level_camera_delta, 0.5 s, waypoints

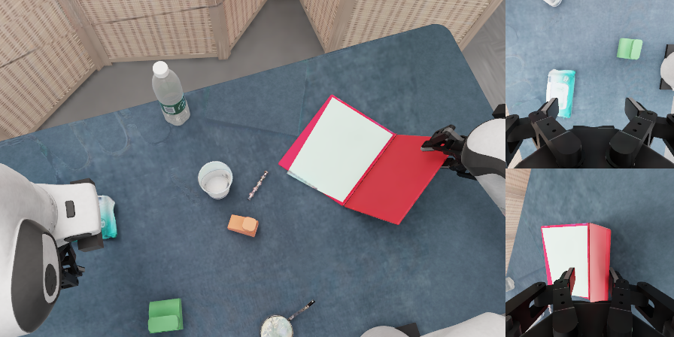R 375 890 318, -37 88 29, 69 48 -55, 41. L -283 732 115, -3 100 1, 23 2 -97, 85. Camera 1050, 0 95 31, 100 0 0

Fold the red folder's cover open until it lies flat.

R526538482502499502513
